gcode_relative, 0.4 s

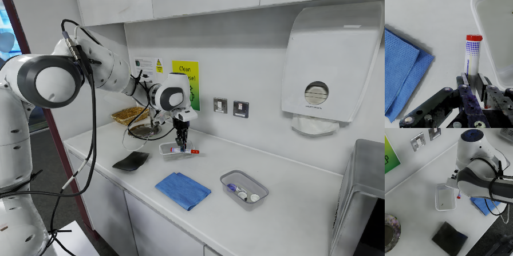R 609 55 93, 0 -1 -100, 86 50 0, 17. Camera 58 -550 574, 65 64 -42, 69 -73 -4

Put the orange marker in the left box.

G91 G1 X12.6 Y39.9 Z-0.2 A0.1 B0.2 C0.6 S0.0
